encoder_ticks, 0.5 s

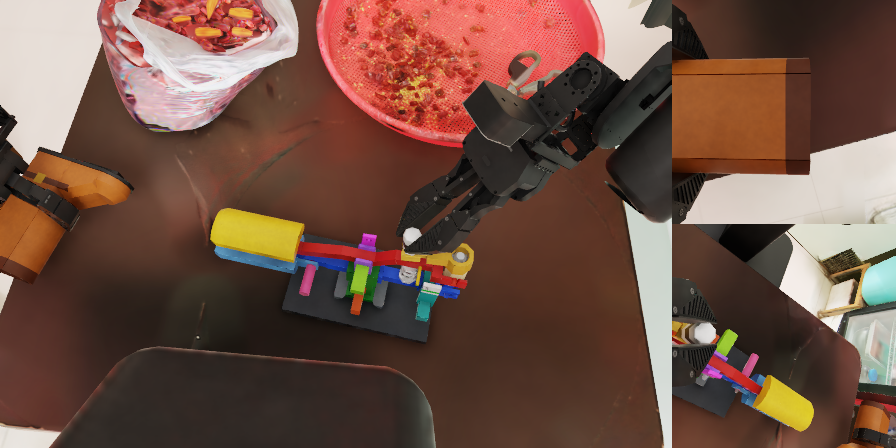R joints -67 -62 66 -110 -35 22 83, 369 -114 211, -33 58 -75, 90 43 -7, 20. L joints -109 62 -117 -82 -72 -74 -7, 423 416 78, 6 -9 -99, 28 96 -8, 88. Camera 73 -45 819, 45 4 -89, 9 -100 0
1280,1339,2799,791,1648,2297,2988,20,808,2757,717,1116,1226,1202,1966,88

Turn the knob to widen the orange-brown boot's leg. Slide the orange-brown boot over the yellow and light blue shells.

1280,1339,2799,791,1648,2297,2988,8,825,2848,750,1143,1309,1321,2005,76
